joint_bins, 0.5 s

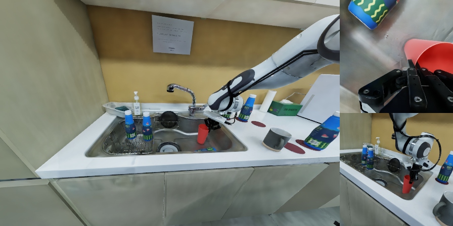R joints -7 41 5 -98 5 143 43, 688 -13 -51, 6 10 -99, 76 64 11, 4. Camera 122 382 379, 89 -13 -43, -12 -99 5

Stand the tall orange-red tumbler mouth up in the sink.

126 128 130 128 125 128 130 0
